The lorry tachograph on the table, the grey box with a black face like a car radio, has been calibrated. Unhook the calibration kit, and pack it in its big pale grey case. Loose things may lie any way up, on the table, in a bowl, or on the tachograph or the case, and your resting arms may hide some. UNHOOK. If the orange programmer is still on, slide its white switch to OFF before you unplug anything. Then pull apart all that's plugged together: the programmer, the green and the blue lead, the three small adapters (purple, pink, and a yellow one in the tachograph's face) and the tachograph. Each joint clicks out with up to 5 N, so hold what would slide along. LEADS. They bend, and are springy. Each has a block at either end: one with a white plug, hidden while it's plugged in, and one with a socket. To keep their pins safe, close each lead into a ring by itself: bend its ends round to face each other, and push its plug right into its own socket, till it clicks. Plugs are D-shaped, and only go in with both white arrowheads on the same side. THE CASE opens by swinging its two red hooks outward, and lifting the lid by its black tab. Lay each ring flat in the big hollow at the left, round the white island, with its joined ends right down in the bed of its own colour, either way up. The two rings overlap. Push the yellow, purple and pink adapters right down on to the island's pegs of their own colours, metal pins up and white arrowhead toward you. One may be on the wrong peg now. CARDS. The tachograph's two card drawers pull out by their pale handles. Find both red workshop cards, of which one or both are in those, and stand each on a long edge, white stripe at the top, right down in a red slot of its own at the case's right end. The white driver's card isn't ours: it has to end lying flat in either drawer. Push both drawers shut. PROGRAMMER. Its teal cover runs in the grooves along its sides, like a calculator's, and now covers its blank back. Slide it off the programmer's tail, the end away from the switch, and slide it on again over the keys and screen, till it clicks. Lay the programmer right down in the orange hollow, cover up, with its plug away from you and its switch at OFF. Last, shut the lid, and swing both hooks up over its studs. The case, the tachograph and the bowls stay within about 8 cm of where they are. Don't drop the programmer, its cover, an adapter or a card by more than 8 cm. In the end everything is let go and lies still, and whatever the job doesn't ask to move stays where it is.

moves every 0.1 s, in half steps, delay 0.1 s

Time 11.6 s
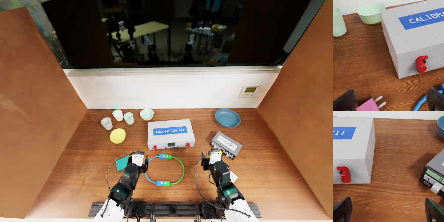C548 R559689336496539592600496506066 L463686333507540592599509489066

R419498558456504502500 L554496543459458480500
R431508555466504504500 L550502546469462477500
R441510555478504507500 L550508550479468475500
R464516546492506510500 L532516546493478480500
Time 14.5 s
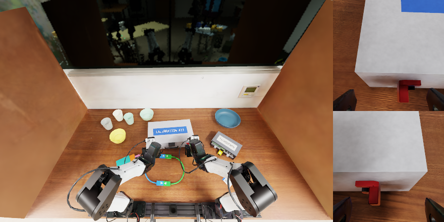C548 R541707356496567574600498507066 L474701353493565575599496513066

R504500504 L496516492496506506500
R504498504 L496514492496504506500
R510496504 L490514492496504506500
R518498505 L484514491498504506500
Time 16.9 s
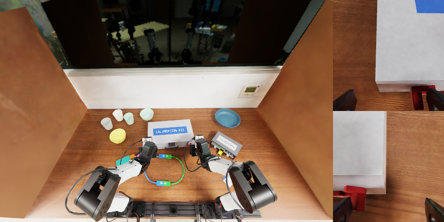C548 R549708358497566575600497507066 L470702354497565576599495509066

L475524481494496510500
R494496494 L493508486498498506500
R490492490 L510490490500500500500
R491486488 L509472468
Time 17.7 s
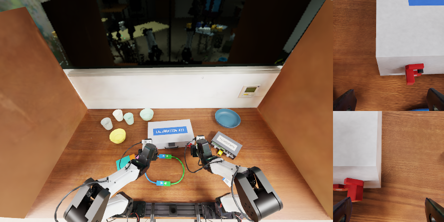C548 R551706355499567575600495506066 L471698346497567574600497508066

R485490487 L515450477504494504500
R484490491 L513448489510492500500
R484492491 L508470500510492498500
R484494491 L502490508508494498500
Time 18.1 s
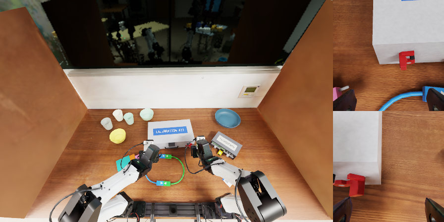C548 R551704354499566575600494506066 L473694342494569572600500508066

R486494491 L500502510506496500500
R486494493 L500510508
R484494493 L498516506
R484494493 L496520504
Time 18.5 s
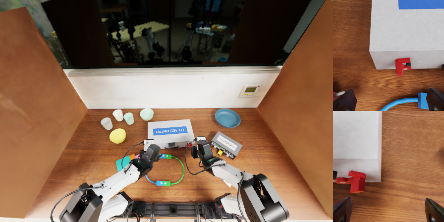C548 R551703353499566575600494506066 L474693344494567574600498509066

R484494491 L492526502
R484496493 L490524498
R484498495 L488524491498498506500
R484500497 L488522489496498506500
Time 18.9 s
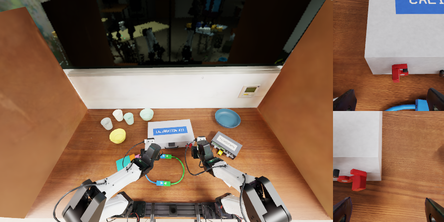C548 R551703352499566575600494506066 L475693346495566575599497510066

R484502497 L487522487496498506500
R484500499 L487520487496498506500
R484500499 L487520487496500506500
R488500499 L488516489498498506500
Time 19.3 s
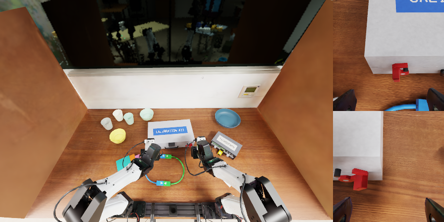C548 R550703352499566575600495506066 L475694345495566575599497510066

R490500500 L490510494
R492500500 L494502498
R494500502 L498502498
R496500502
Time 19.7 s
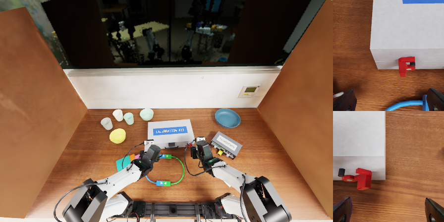C548 R549703351498566575600496506066 L473696344492567574599499511066

hold
hold
hold
hold
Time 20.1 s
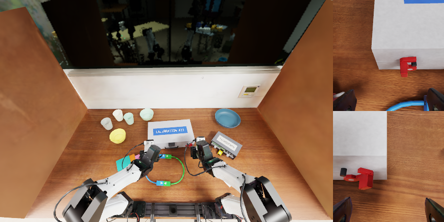C548 R549703351497566575600497507066 L473696344492567574599500511066

hold
L502512510
L499526522
L497540526
L493546524494502504500
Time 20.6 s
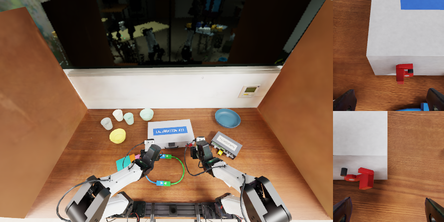C548 R549703351497567575600497507066 L474697347492565576599498512066

L495540524494504502500
L497536524494506502500
L499526514494506502500
L502516504494506502500
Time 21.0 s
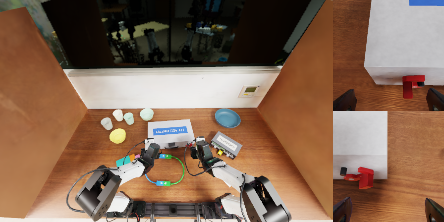C548 R549703351497567574600497507066 L473703351491565575599499513066

L504506502
L504504502
L504504502
L498504502
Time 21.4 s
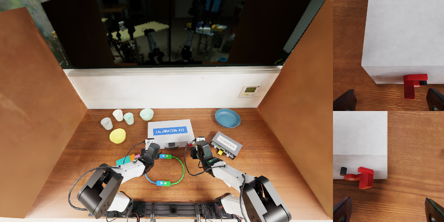C548 R549703351497567574600497507066 L473704352491566575599500511066

L492502502
L488502501
L486500499
L486500497
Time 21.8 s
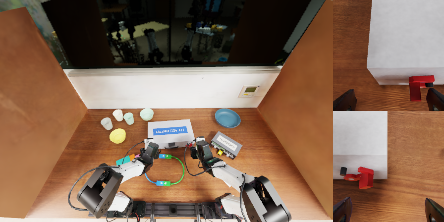C548 R549703351497567574600497507066 L471705352491567574599500511066

L486498497
L488494499
L484496497
L482498497
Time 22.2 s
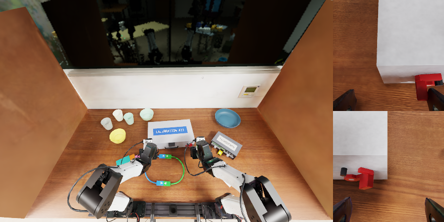C548 R549703351497567574600497507066 L469706352493568573600499510066

L480498497
L484498499
L488494499
L492494500
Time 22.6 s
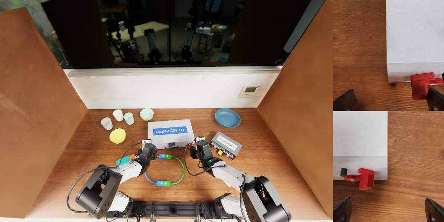C548 R549703351497567575600497507066 L468706351494568573600499509066

L492492500
L492492500
L492492500
L492494500
L494496500
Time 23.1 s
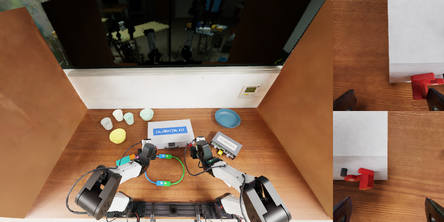C548 R549703351497567575600497507066 L467706351494567574600499509066

L496498500
hold
hold
R474494489508500500510 L505484482500500500527
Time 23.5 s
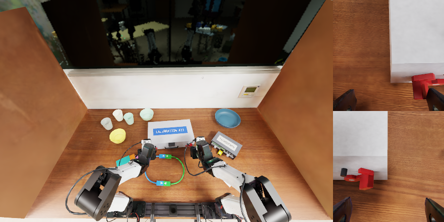C548 R549703351497567575600497507066 L467706351493567574600499510066

R447490480514500501510 L512468464500502500527
R433490469516502503505 L496460458498522500513
R442498461514510503500 L480462459496542500500
R450504458514514501500 L464478464488564505500
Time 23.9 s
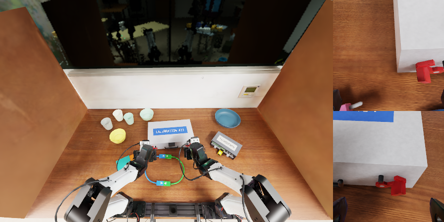C548 R537698350491559580599497513075 L464701346493567574600502508092

R454508458514516501500 L465490470484584507500
R460510458516516499500 L477496473484598507500
R462506462516516499500 L487486477488608503500
R462502464518516499500 L494462492498614500500
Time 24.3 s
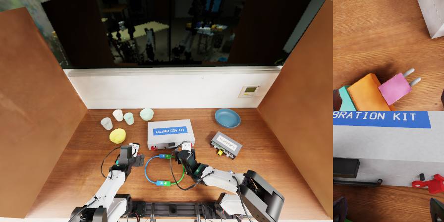C548 R523696345489551585599498514075 L448703338506579561599505484092

R457496468520516501500 L488448505506614498500
R453488478522516503500 L482448507510614496500
R451484488522516505500 L469450511514610499500
R472492507516516503500 L465462518520606499500
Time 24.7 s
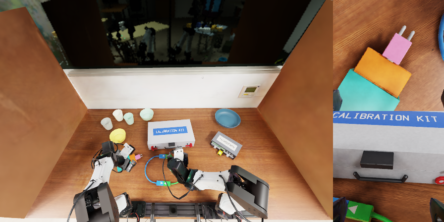C548 R512696340490543590599497513075 L442701331533587538581494442092

R491502524512514501500 L463478522522600501500
R506508534508512500500 L491504530524574501500
R510514537504508496500 L514526539524546501500
R515512527500506494500 L523518531518524497500
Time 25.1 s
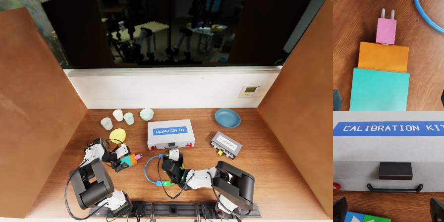C548 R506696343492536593600500509075 L436701331545586523551497414092

R511510513498502494500 L527510515506514490500
R506506502 L526506505501508488500
R506506502 L524502507501506488500
R508506502 L524502507501504488500
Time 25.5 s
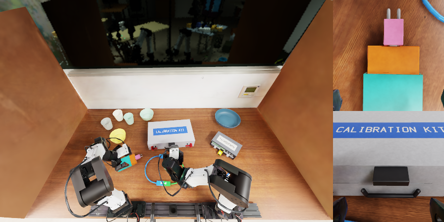C548 R507697345494536593600498507075 L436702333544586525545502411092

R508506502 L524502509501504488500
R506504500 L520500507502504490500
R506504500 L514498507502502492500
R504504500 L508496504
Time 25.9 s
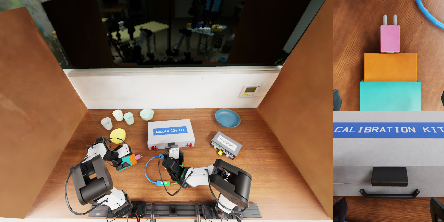C548 R508697345494536593600498507075 L438703333547585523544500410092

R504504498 L504498504
R502504498
R502504498
R502504498
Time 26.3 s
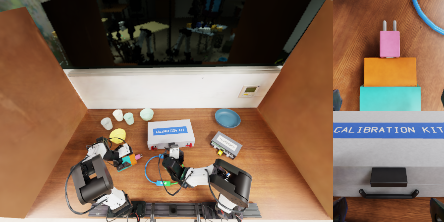C548 R508697345494536593600498507075 L439703333549584524544500410092

R502504498
R502504498
R502504498
R502504498
R502504498
R502504498
R502504498
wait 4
R499506518
R499510532
R494508542
R489494532
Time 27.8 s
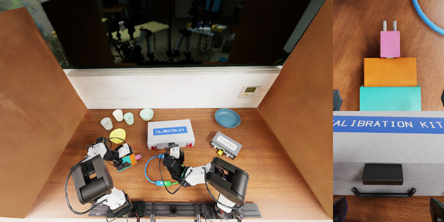C548 R510700347496538592600495506075 L439703333549584524544500410092

R481486531506498506500
R479482531508498508500
R480484533506498506500
R483486531506498506500
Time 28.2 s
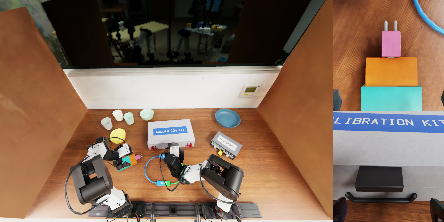C548 R510702351496538592600494506075 L439703334549584524544500410092

R481482531506498508500
R481484529506498508500
R483482529506498508500
R483480525506500506500
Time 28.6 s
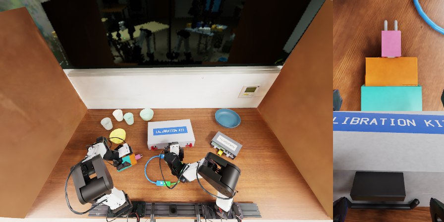C548 R509704353496538592600494506075 L439703334549584524544500410092

R483480519504500506500
R483478515506500508500
R485478513504500508500
R485480513504498506500
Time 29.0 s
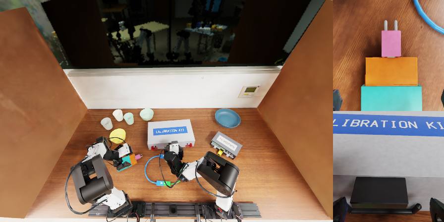C548 R509703355496538592600495506075 L439703334549584524544500410092

R485480513504498506500
R489484512504500506500
R494488506
R496492504
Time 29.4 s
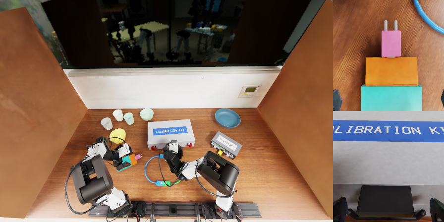C548 R507702356495537593600496507075 L439703334549584524544500410092

R498496502
R498496502
hold
hold
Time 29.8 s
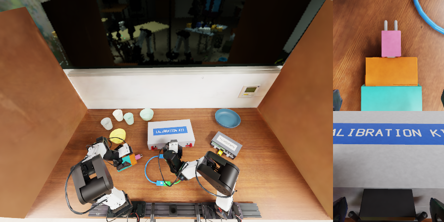C548 R507701356495536593600497507075 L439703334549584524544500410092

hold
R500500500500500500464
R502500500500500500464
R500500500500500500483
hold
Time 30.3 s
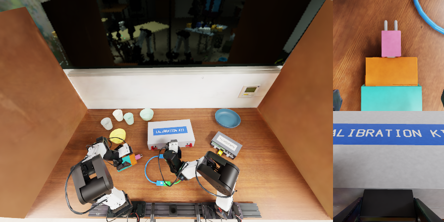C548 R507701356495536593600497507044 L439703334549584524544500410092

hold
hold
R500500500500500500506
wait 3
R500474508502500502500
R497448514506502506500
R495424522508502508500
R495400528512502511500
R494378538515504513500
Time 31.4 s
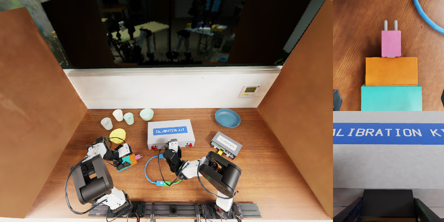C548 R507700356495539592600497507044 L439703334549584524544500410092

R494358546517504513500
R493340558519504513500
R494352554523504513500
R495346558525504513500
